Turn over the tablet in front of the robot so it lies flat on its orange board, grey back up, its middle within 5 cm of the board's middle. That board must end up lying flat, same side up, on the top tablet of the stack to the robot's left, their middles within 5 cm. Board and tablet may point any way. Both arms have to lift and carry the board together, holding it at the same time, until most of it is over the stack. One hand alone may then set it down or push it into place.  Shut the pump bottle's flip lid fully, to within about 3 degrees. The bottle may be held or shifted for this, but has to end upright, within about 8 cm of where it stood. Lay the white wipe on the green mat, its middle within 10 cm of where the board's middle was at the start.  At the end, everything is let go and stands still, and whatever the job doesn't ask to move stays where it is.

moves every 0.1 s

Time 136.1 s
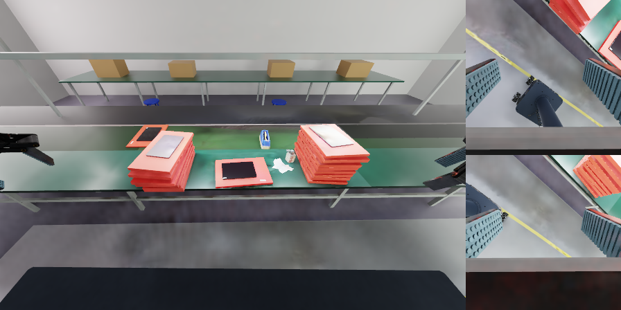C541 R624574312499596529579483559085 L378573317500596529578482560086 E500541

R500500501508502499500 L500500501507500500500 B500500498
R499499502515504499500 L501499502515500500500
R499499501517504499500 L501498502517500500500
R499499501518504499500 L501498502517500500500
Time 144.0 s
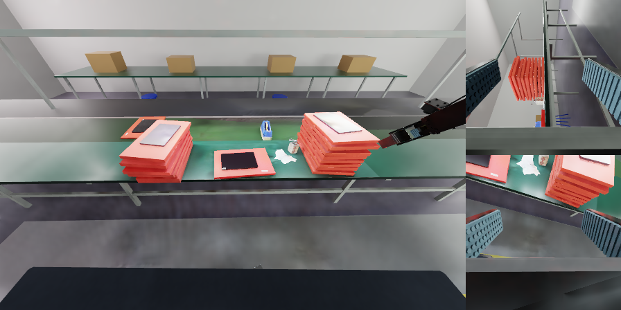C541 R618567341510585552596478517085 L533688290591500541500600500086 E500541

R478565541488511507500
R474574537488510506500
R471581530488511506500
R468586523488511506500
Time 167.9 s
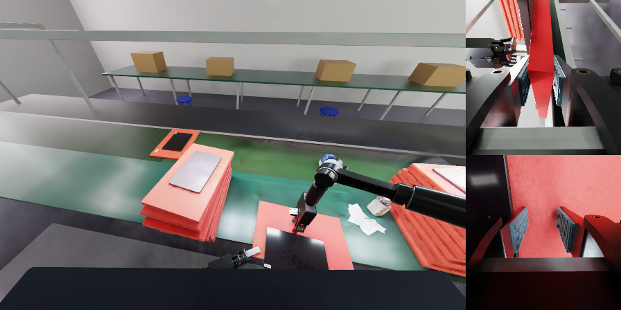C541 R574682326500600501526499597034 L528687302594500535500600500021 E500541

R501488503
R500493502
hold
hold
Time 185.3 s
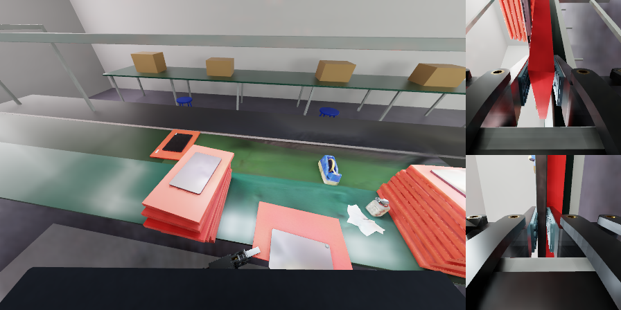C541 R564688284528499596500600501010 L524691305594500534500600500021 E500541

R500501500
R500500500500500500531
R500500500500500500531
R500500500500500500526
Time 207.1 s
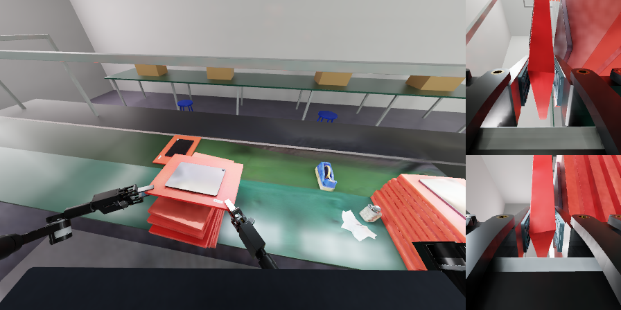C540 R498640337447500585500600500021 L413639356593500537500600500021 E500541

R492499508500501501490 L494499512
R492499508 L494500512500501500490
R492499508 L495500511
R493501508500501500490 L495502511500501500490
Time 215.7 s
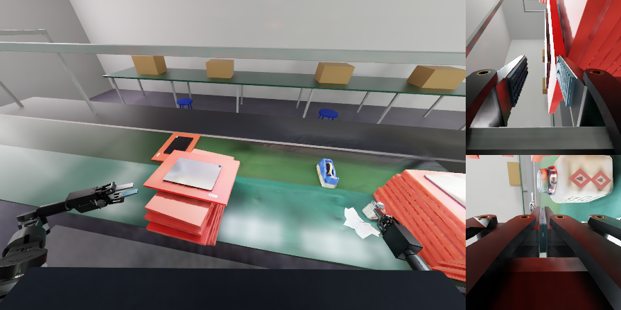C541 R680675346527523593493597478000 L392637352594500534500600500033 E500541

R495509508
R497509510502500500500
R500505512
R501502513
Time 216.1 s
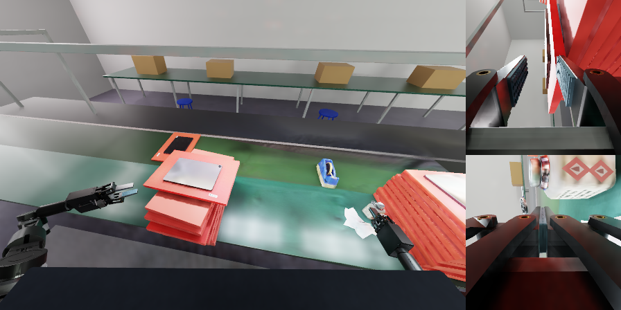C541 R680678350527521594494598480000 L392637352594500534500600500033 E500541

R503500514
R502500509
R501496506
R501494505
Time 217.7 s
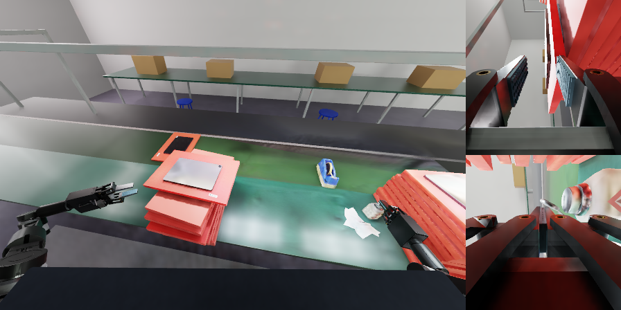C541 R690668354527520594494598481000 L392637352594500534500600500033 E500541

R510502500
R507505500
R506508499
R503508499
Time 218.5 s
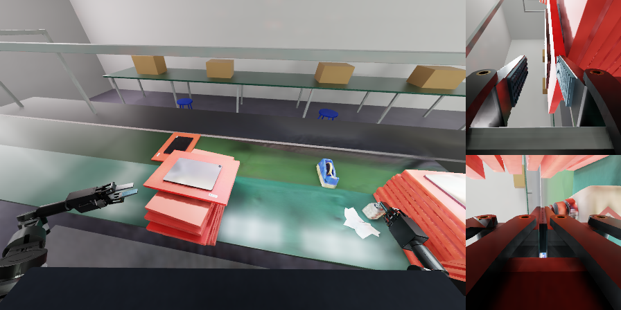C541 R693672354527520594494598481000 L392637352594500534500600500033 E500541

hold
R499496500
R499490500
R498487499
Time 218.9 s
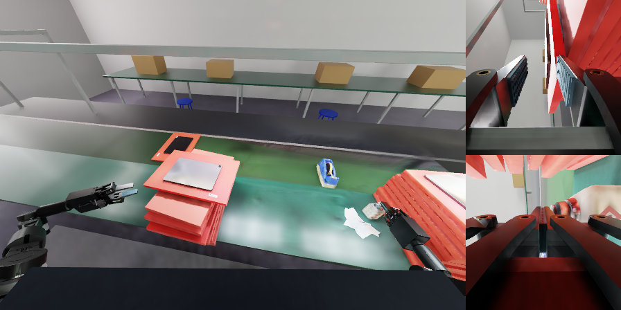C541 R693671354527521594494598480000 L392637352594500534500600500033 E500541

R497486498
R496487498
R495487498501500500540
R493488498501500500540
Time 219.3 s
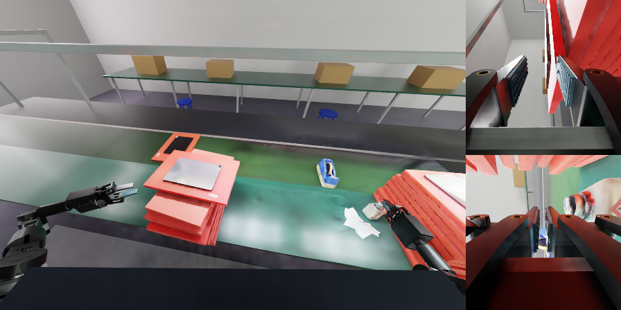C541 R690666353527521594494598480017 L392637352594500534500600500033 E500541

R492489498500500499540
R493488498500500499540
R493488498500500500540
R495491499500500500532
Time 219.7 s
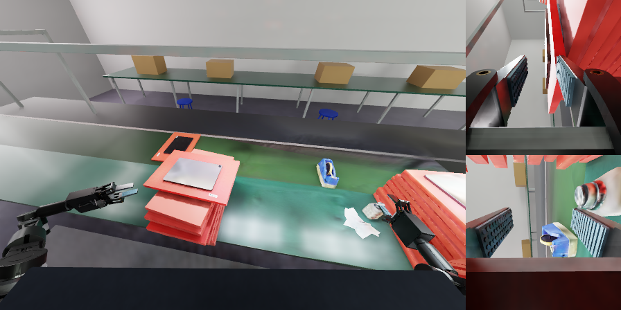C541 R687661352527520594494598480073 L392637352594500534500600500033 E500541

R499496499500500500516
R500499500500500500506
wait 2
R499500501
R496503503499499501500
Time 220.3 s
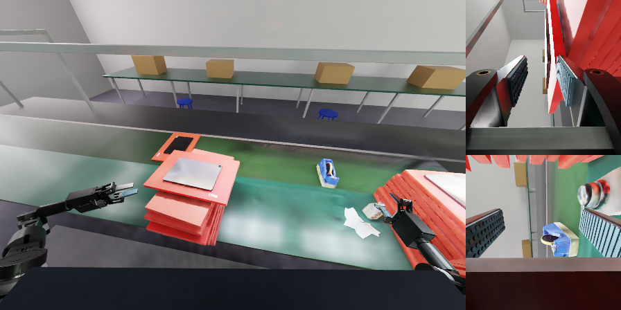C541 R687661352527521594494598480082 L392637352594500534500600500033 E500541

R491507507497497503500
R487510511496496505500
R484512513495496505500
R480514514493495506500
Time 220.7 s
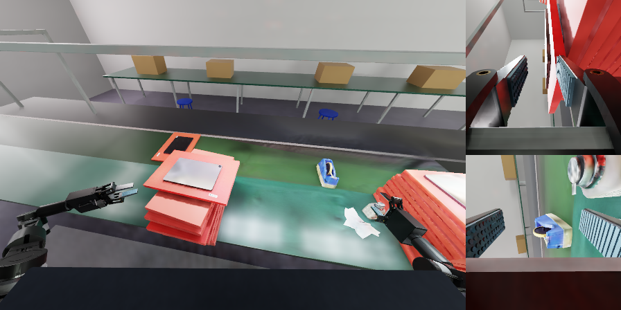C541 R680666357520529594488595472082 L392637352594500534500600500033 E500541

R477517514492494507500
R477517514491494506500
R476517512489494506500
R476517510488494506500
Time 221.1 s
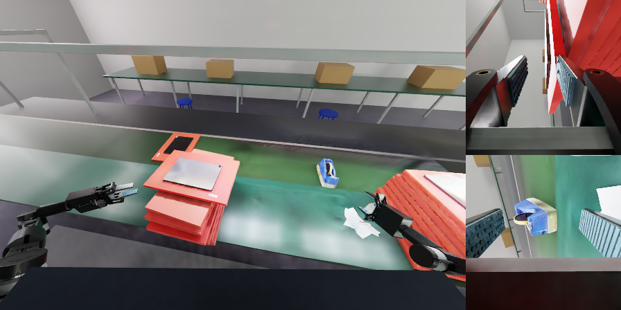C541 R670675362507545589482588457082 L392637352594500534500600500033 E500541

R478518506487494505500
R480516503487495505500
R483514500487496504500
R487513496486496503500
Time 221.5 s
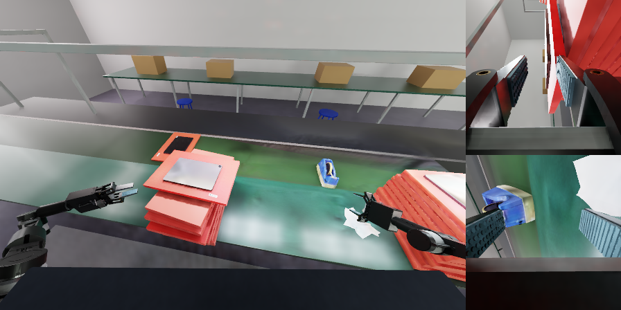C541 R663681363499561580479578441082 L392637352594500534500600500033 E500541

R491510494485497502500
R496509490485497499500
R501505488486499499500
R505504485486501499500
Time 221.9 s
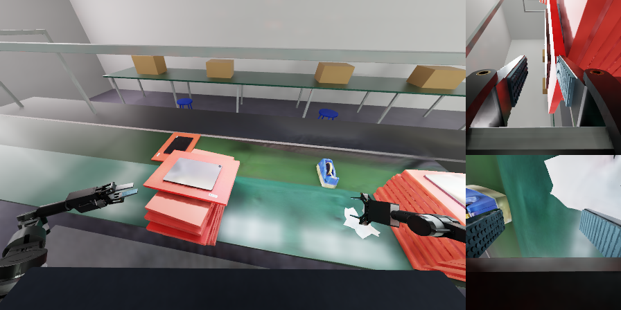C541 R661686358495577563480562424082 L392637352594500534500600500033 E500541

R508501485487501498500
R510499483487501497500
R512496484489503497500
R514494485490503497500
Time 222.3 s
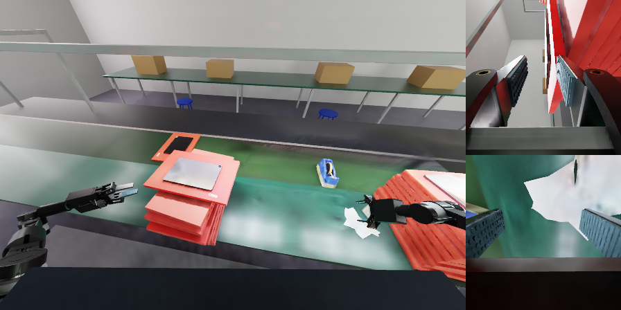C541 R665686349500589546479545413082 L392637352594500534500600500033 E500541

R513494486491502497500
R512494488493503497500
R510494490494502497500
R507495492496501498500
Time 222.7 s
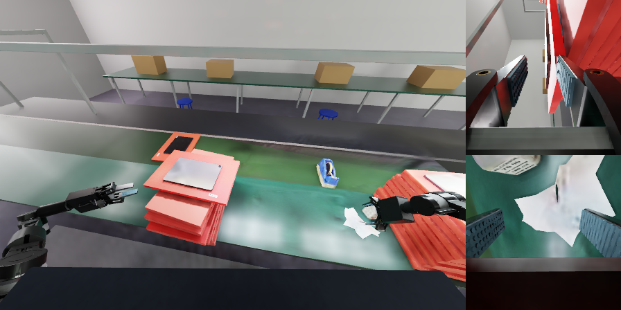C541 R670684344505593536477536410082 L392637352594500534500600500033 E500541

R504497496
R501499499
hold
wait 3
R500502499498500500500
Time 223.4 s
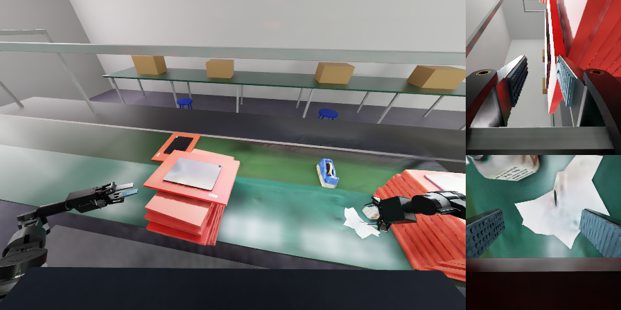C541 R671683343506594535477535409082 L392637352594500534500600500033 E500541

R500508495493501498500
R499515491489501496500
R501516488485501494500
R503513487483502491500
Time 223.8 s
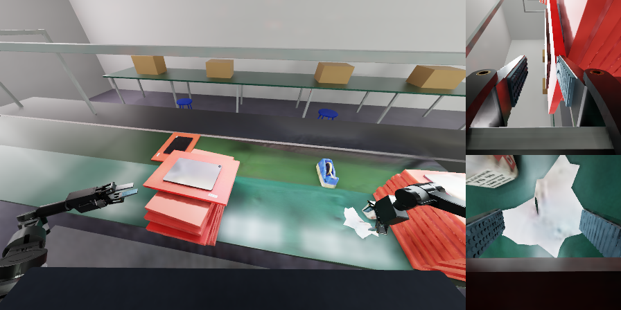C541 R672689338514598516476519405082 L392637352594500534500600500033 E500541

R503508488483503489500
R504500490485503488500
R504494493487503488500
R503492496490503490500
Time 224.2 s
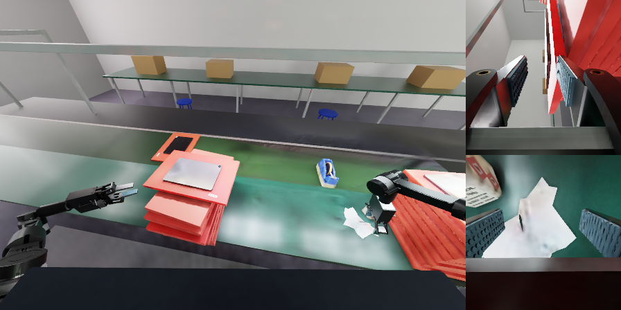C541 R674689334531595494472503404082 L392637352594500534500600500033 E500541

R501494499495502494500
R499498500
hold
hold
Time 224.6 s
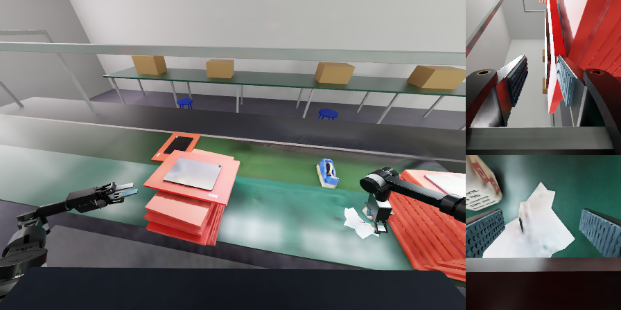C541 R674688334534594491471501404082 L392637352594500534500600500033 E500541

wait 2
R503505500
R506510500
R507511500
R506512499
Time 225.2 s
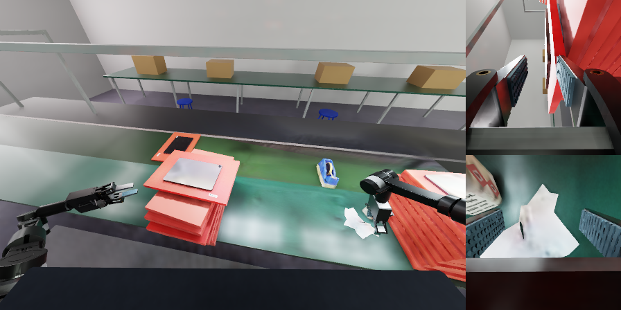C541 R677691334534593491471501404082 L392637352594500534500600500033 E500541

R506513499
R506512499
R506512499
R505509499
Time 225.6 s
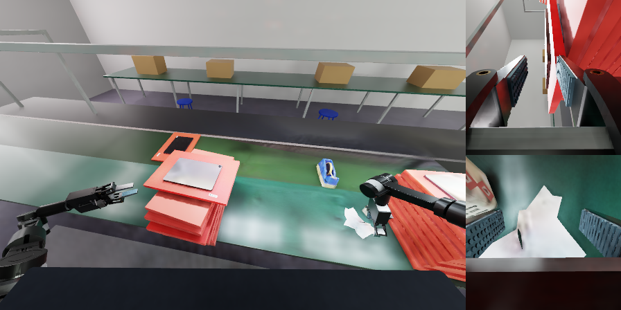C541 R679696333534593491471501404082 L392637352594500534500600500033 E500541

R503510500
R502513500
R502514499
R501509499
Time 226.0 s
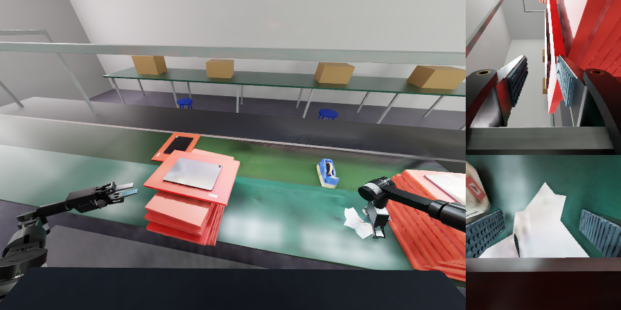C541 R681701333534593491471501404082 L392637352594500534500600500033 E500541

R498505501
R495504502
R490502501
R487500501
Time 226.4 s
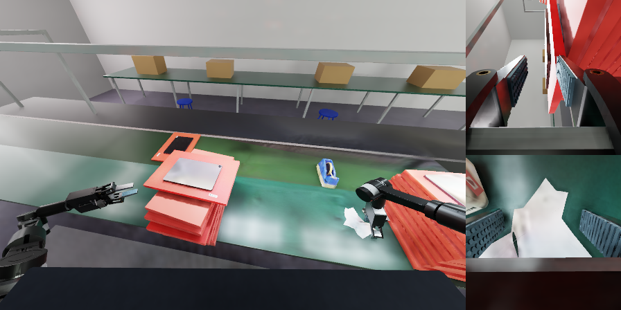C541 R679702334535593491471501404082 L392637352594500534500600500033 E500541

R486500502500499501500
R490500501
R491500500
R487500499500500501500
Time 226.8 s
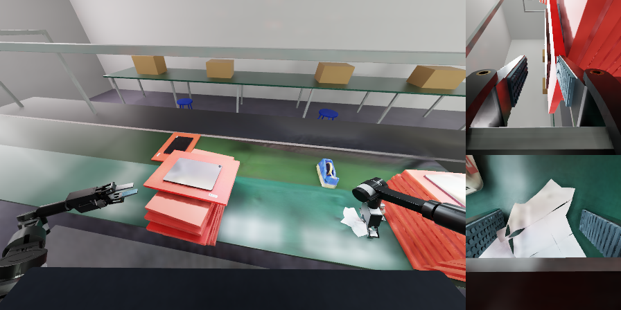C541 R675703334534593491472501404082 L392637352594500534500600500033 E500541

R486500499
R486500499501500501500
R486500499501500502500
R486500499
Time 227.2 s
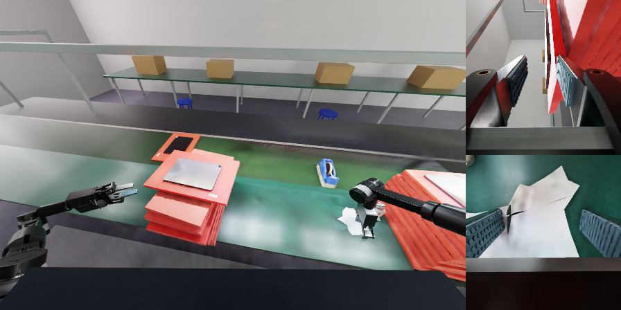C541 R668703334532594492472501404082 L392637352594500534500600500033 E500541

R486500499
R486500499500500501500
R486500499
R486500499500500501500
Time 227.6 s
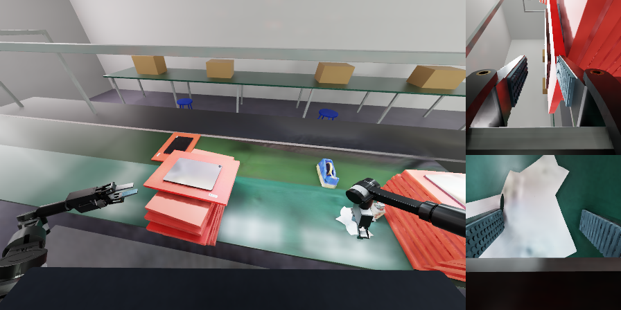C541 R662703334531595492471501404082 L392637352594500534500600500033 E500541

R486500499
R486500499500500502500
R486500499
R486500499
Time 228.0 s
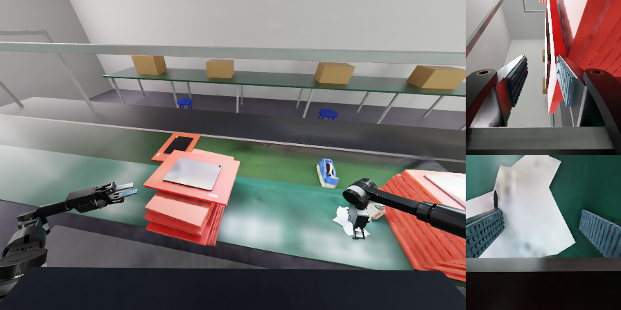C541 R656703333529595492471501404082 L392637352594500534500600500033 E500541

R486500499501500501500
R486500499
R487500499
R486500499500500501500
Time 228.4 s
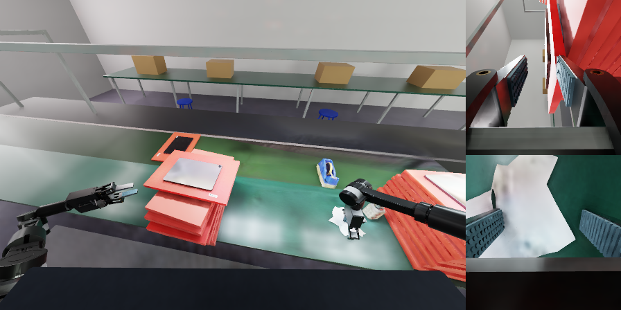C541 R650703333528596493471501404082 L392637352594500534500600500033 E500541

R486500499
R486500499500499501500
R486500499
R486500499500500501500
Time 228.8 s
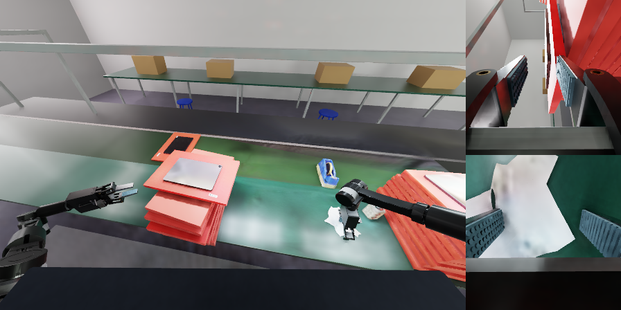C541 R644703333527596493472501404082 L392637352594500534500600500033 E500541

R486500499
R487500499501500501500
R486500499
R486500499500500501500
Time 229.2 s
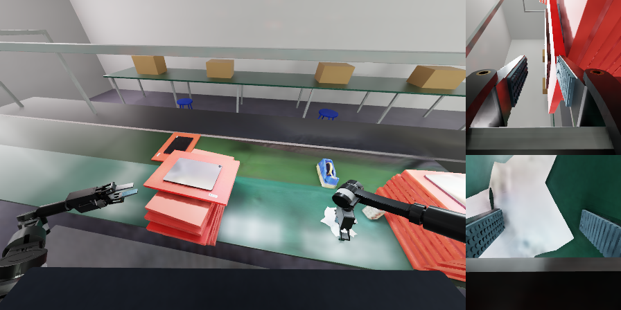C541 R638703332525597494471502404082 L392637352594500534500600500033 E500541

R487500499
R486500499
R485500499500500501500
R486500499
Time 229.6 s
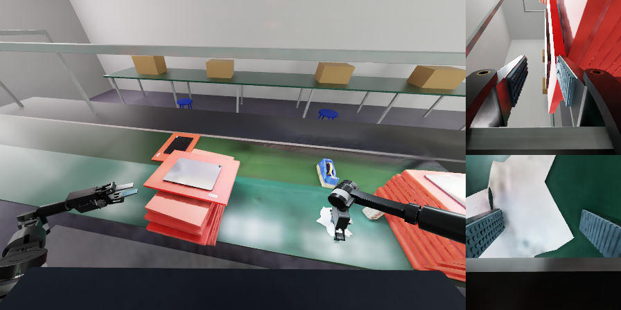C541 R632703332524597494471501404082 L392637352594500534500600500033 E500541

R486500499
R486500499500499501500
R487500499
R487500499500500501500
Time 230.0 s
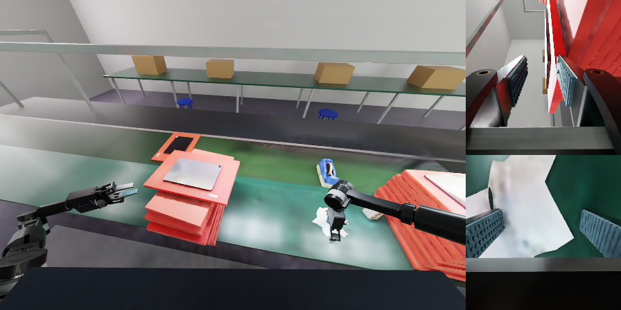C541 R626703332523597494471501404082 L392637352594500534500600500033 E500541

R486500499
R485500499
R485500499501500501500
R486500499
